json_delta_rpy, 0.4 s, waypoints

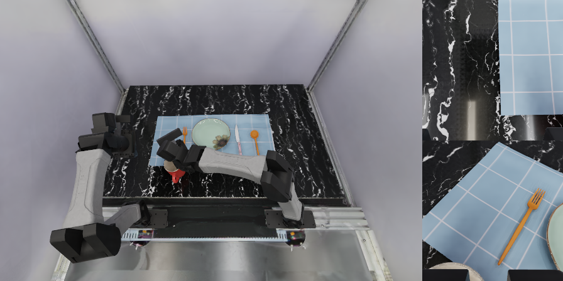R 231 151 113, 62 36 -69, 55 -83 6, 4. L 220 339 173, 49 1 -87, 0 -100 -1, 30. Camera -116 9 853, 51 1 -86, 0 -100 -1

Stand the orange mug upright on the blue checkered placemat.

{"right": {"position": {"x": 80.5, "y": -121.2, "z": 40.7}, "rotation": {"roll": 4.9, "pitch": -1.5, "yaw": -28.3}, "grip": 0.00}, "left": {"position": {"x": 0.1, "y": -0.2, "z": -0.3}, "rotation": {"roll": 0.0, "pitch": 0.1, "yaw": 0.0}, "grip": 0.43}}
